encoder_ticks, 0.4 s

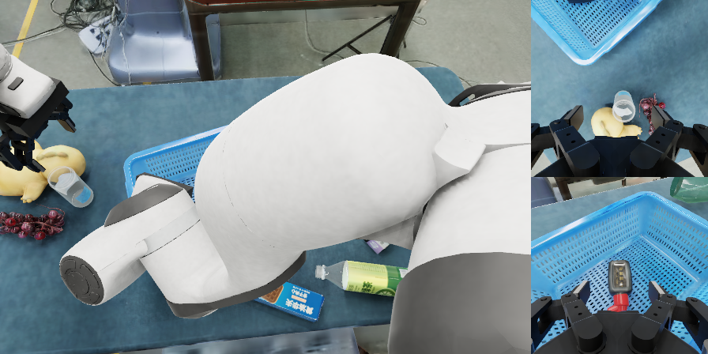R joints 13 26 38 -126 -83 123 91, 453 106 112, 63 -28 -72, -40 -92 0, 75. L joints 5 1 4 -127 0 128 81, 521 337 236, 0 0 -100, -90 44 0, 85. Camera 144 -11 766, 46 -5 -88, -10 -99 1
2198,2345,2482,613,1104,3451,3078,75,2107,2062,2099,602,2046,3506,2965,85

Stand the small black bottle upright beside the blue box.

2202,2354,2480,620,1100,3446,3082,75,2107,2062,2099,602,2046,3506,2965,85
